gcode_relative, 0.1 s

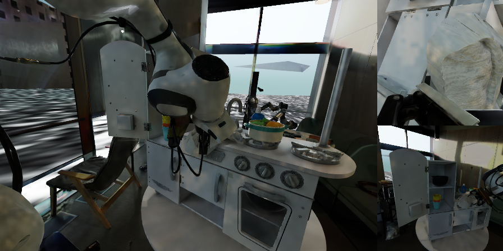R 533 -85 470, 68 29 -67, 63 23 74, 89. Camera 20 -301 660, 85 47 -24, 49 -87 3

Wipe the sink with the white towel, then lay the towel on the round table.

G91 G1 X0.2 Y0.3 Z-0.5 A0.0 B0.0 C0.0 S48.7
